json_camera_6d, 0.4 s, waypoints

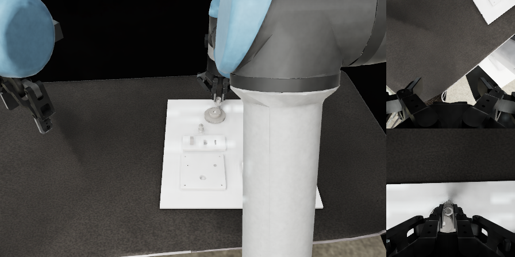R 75 -96 1005, 0 61 79, 100 2 -2, 14. L -278 -22 587, -2 69 72, 80 45 -41, 85. Camera 717, 0 -70 -72
{"right": {"position": [0.075, -0.096, 1.005], "rotation": [0.030, -0.788, 0.614, 1.000, 0.025, -0.016], "gripper": 0.014}, "left": {"position": [-0.278, -0.022, 0.587], "rotation": [0.604, -0.569, 0.558, 0.797, 0.446, -0.408], "gripper": 0.085}}

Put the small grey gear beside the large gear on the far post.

{"right": {"position": [0.074, -0.094, 1.009], "rotation": [0.030, -0.788, 0.614, 1.000, 0.025, -0.017], "gripper": 0.000}, "left": {"position": [-0.278, -0.022, 0.587], "rotation": [0.604, -0.569, 0.558, 0.797, 0.446, -0.408], "gripper": 0.085}}
